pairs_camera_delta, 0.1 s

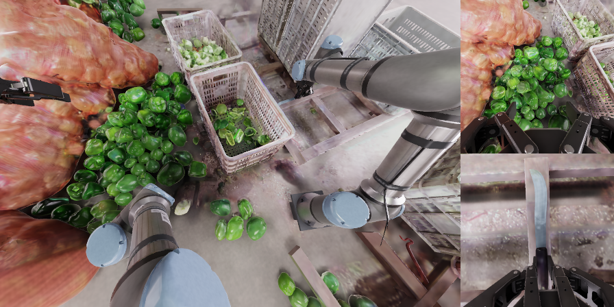R 428 -362 911, -3 36 93, -40 -86 32, 22. L -470 -140 382, -8 -13 99, 99 -13 6, 88. Camera 861, 3 -37 -93

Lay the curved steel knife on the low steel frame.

R: position x=+0 y=+8 z=+19 rotation rx=-0.3 ry=+0.0 rz=+0.0 grip=-22
